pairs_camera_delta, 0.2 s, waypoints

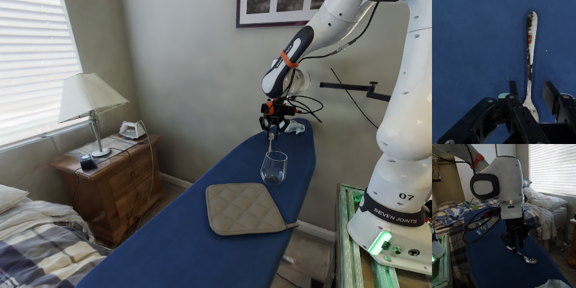R 267 -37 992, 0 88 48, -96 -13 24, 35. Camera 435, -2 -90 -43

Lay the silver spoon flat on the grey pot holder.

position x=-2 y=+11 z=+5 rotation rx=-0.2 ry=-0.8 rz=+0.3 grip=+1
